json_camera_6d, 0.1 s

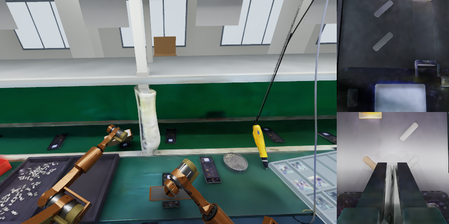R 11 377 615, 1 59 81, 100 -3 2, 0. L -313 209 964, -7 43 90, 94 -28 20, 84. Base. Camera 660, -2 -88 -48
{"right": {"position": [0.011, 0.377, 0.615], "rotation": [-0.037, -0.809, 0.586, 0.999, -0.034, 0.016], "gripper": 0.000}, "left": {"position": [-0.313, 0.209, 0.964], "rotation": [-0.339, -0.860, 0.381, 0.938, -0.280, 0.202], "gripper": 0.084}, "base": [0.000, 0.000, 0.000]}

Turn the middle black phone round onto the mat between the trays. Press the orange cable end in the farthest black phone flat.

{"right": {"position": [0.010, 0.378, 0.618], "rotation": [-0.038, -0.811, 0.584, 0.999, -0.036, 0.015], "gripper": 0.000}, "left": {"position": [-0.308, 0.210, 0.968], "rotation": [-0.293, -0.873, 0.389, 0.946, -0.206, 0.251], "gripper": 0.084}, "base": [0.000, 0.000, 0.001]}
